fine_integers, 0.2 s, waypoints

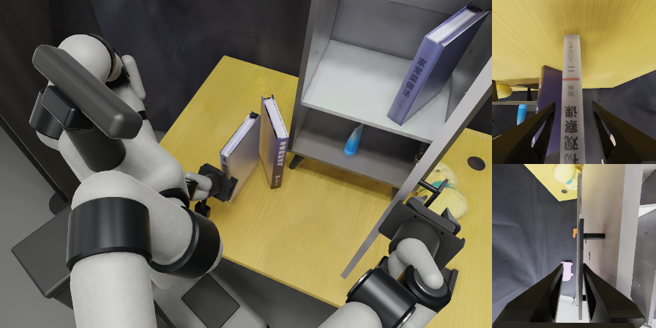R 308 -396 523, 94 6 -35, -7 100 0, 32. L 281 70 131, 74 16 -66, -21 98 1, 59. Camera -106 -365 1064, 41 38 -83, 69 -73 1
30824,-39644,52292,-639,19265,438,3223,28119,6984,13146,-2349,22796,1151,5882

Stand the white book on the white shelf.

30824,-39640,52287,-640,19271,433,3157,29345,7065,12891,-2387,22278,1231,5957
